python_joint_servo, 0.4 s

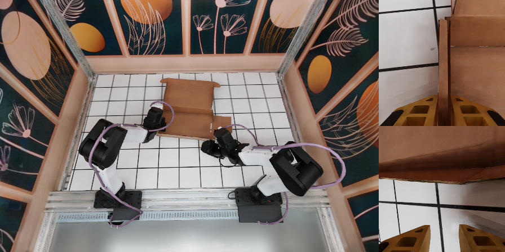R joints 40 81 23 9 -10 55, 227 -86 32, 39 53 -75, -9 -79 -60, 24. L joints -28 103 43 15 -15 -15, 392 147 37, 72 -8 -69, -12 -99 -1, 8. Camera -167 2 965, 49 -1 -87, -2 -100 0
right.servo_j([0.706, 1.407, 0.394, 0.155, -0.173, 0.961])
right.gripper.move(0.024)
left.servo_j([-0.483, 1.798, 0.752, 0.260, -0.270, -0.256])
left.gripper.move(0.008)

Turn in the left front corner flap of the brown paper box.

right.servo_j([0.844, 1.592, 0.527, 0.281, -0.031, 1.107])
right.gripper.move(0.000)
left.servo_j([-0.483, 1.795, 0.753, 0.264, -0.267, -0.258])
left.gripper.move(0.002)
